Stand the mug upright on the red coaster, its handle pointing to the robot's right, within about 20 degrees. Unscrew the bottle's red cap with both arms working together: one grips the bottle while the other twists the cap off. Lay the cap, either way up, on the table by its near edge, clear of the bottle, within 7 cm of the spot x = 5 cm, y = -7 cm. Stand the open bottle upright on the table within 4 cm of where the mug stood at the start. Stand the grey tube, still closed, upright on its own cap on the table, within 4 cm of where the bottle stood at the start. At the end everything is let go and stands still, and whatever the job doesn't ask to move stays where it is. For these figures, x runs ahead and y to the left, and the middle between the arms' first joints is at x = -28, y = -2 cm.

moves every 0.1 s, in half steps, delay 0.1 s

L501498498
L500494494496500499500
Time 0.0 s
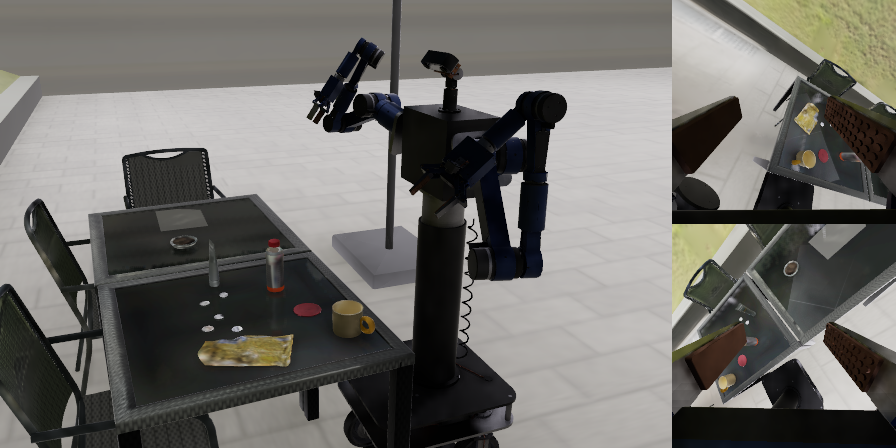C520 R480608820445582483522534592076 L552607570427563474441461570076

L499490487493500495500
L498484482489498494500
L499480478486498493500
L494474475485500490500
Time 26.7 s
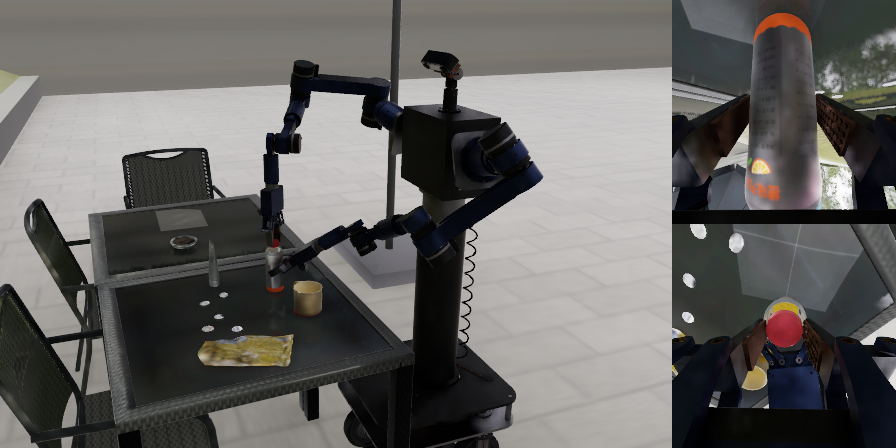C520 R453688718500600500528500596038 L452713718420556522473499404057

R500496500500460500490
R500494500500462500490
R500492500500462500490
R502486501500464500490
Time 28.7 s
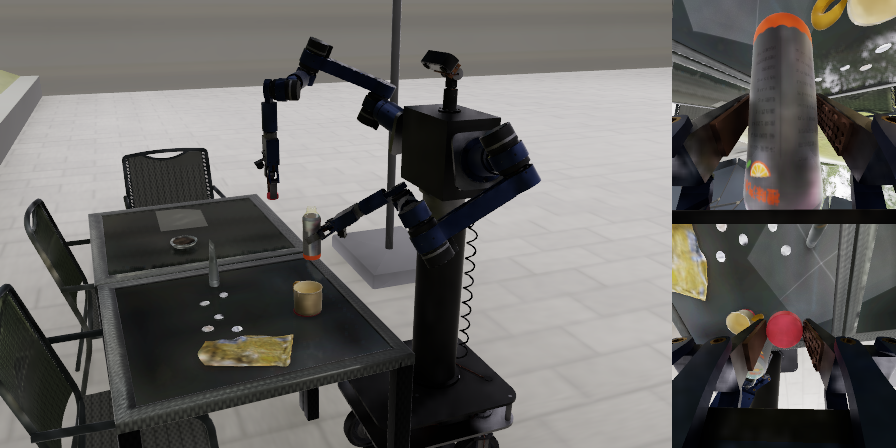C520 R453645718500600501472499596038 L485679709420556522473499404056

R501490498 L506492500
R500500500
hold
L501504485500496500490
L509518448503486499490
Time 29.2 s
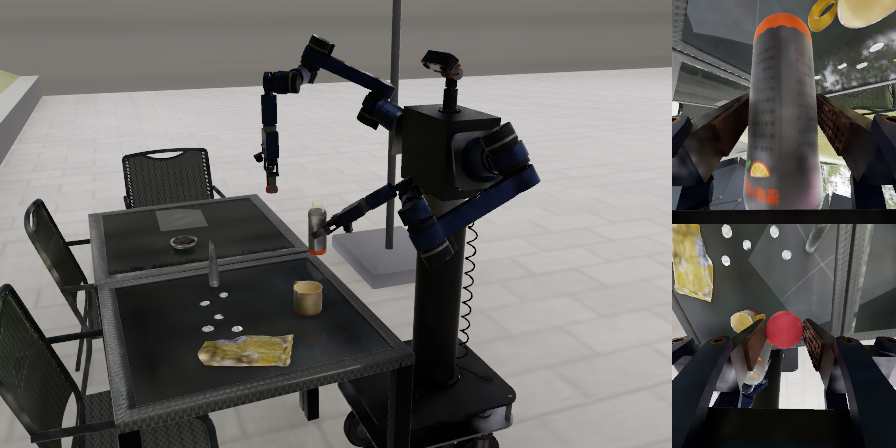C520 R453641718499600500472499596038 L488676708420556522473499404056

L520534401503474499490
L535544364501464498490
L556548344501458498490
L574546335499456497490
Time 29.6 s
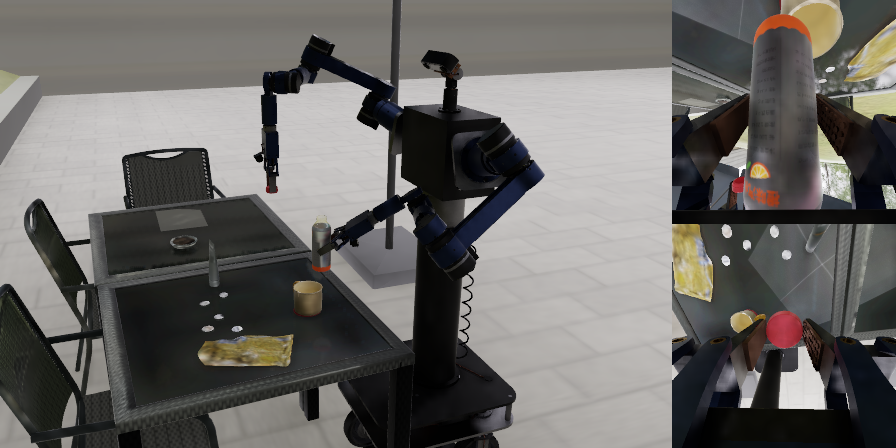C520 R453641718499600500472499596038 L493682684417556504495501400056

L582536341499456497490
L581524361499462497490
L572514392498470499490
L545508436498482499490
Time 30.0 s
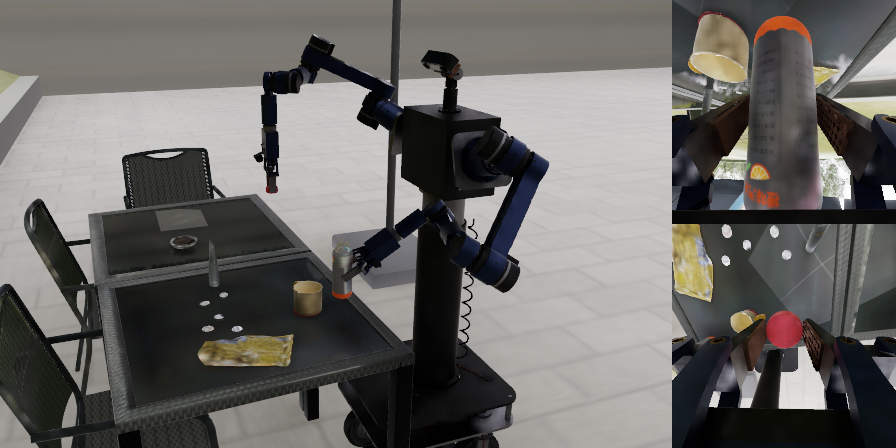C520 R453641718499600500472499596038 L510688652420556479526500403056

L519506477499494497490
L503502497
hold
hold
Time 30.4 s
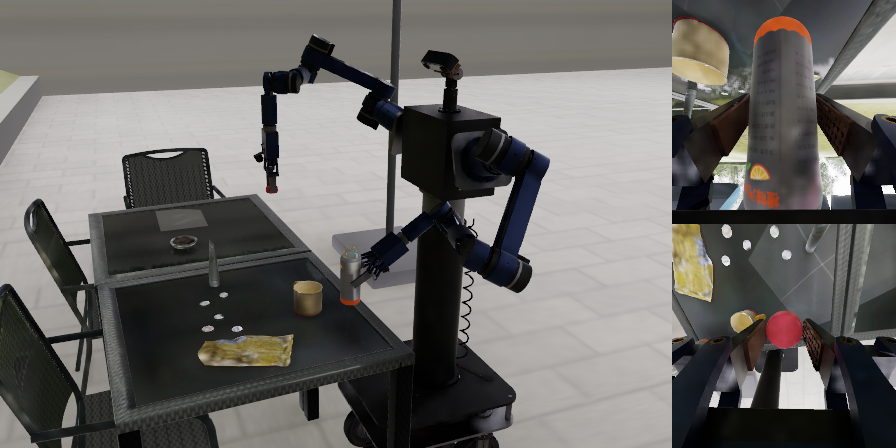C520 R453641718499600500472499596038 L514689647422556474531499405056

hold
R500520500502498501490
R501578496507492505490
R514644492511482506490
R537694492511472504490
R572722490510464502490
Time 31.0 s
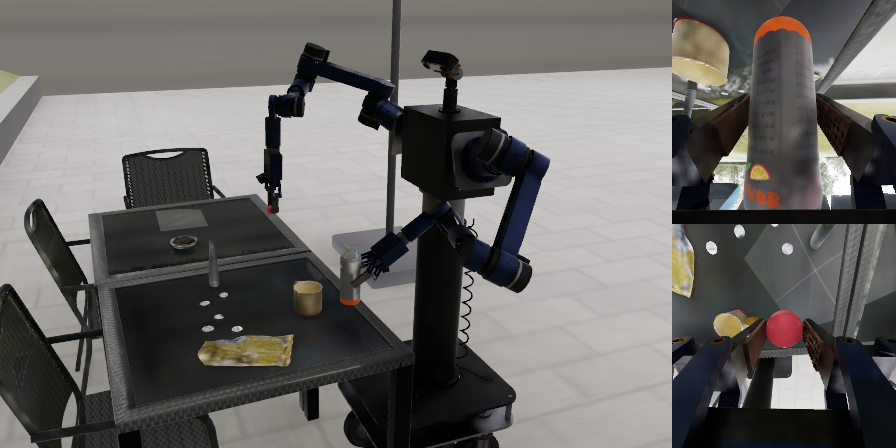C520 R454664716495600505462493592038 L514689647422556474531499405056

R609724487505458498490
R640702485498456493490
R654666487493462489490
R639616487492470488490
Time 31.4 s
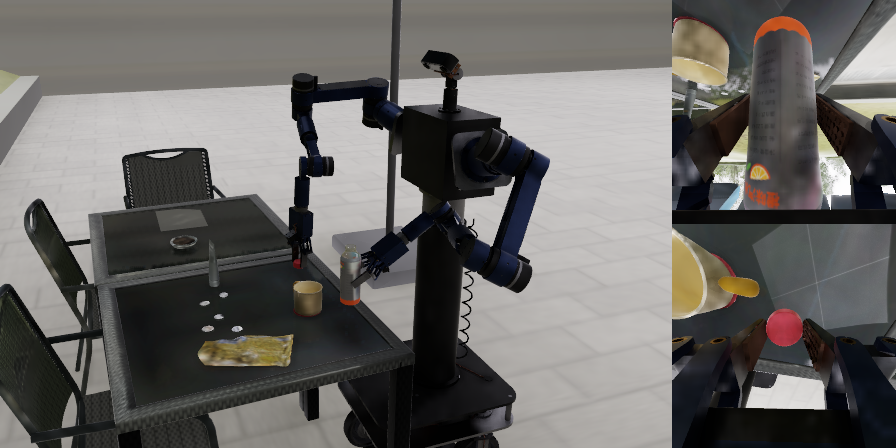C520 R478708713495600504436493576038 L514689647422556474531499405056

R591566495495482492490
R537524499500494496490
R506504500
hold
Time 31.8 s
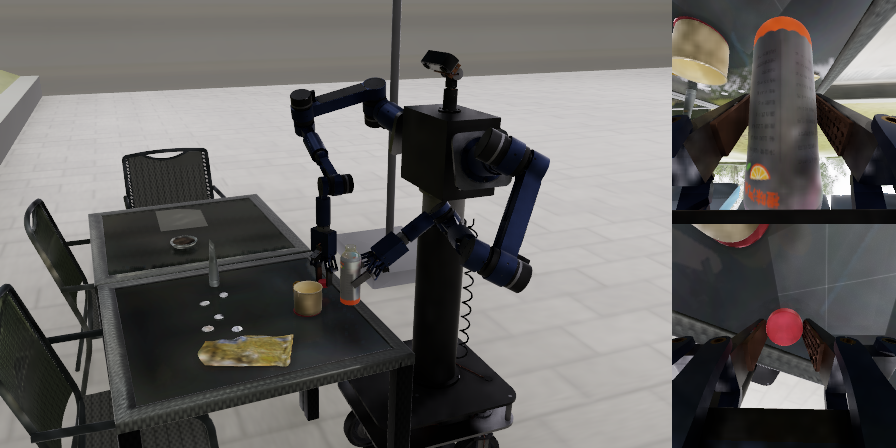C520 R494721711500600501427499569038 L514689647422556474531499405056

hold
hold
R502502501 L500510500
R500506500 L500524500
R500506500 L500528500
